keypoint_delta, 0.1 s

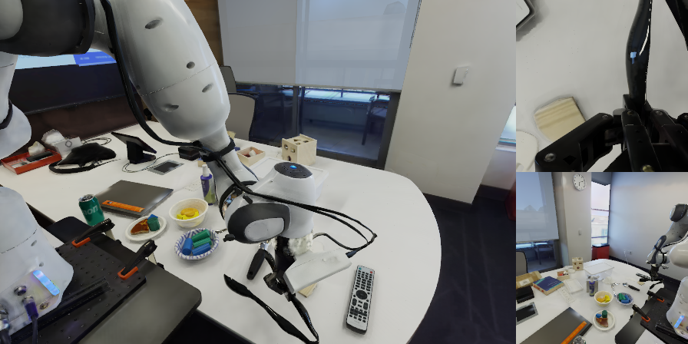R 55 551 407, 0 100 -1, -91 0 -42, 9. Camera 642, -2 46 89, 100 4 0

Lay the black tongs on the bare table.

R506550507490501499507501505
